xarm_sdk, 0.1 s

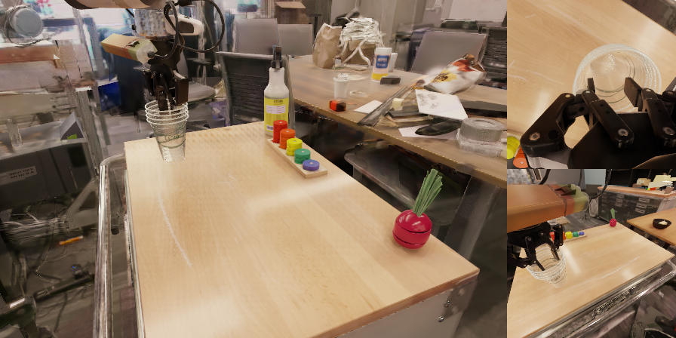R 599 294 115, 0 0 -100, -1 100 0, 44. Camera 207 -332 343, 65 61 -46, 68 -73 -2
arm.set_servo_cartesian([598.8, 293.5, 115.2, 179.9, -0.3, -179.3])
arm.set_gripper_position(434)

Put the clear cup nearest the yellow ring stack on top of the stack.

arm.set_servo_cartesian([598.7, 293.8, 115.8, 180.1, 0.0, -179.5])
arm.set_gripper_position(438)
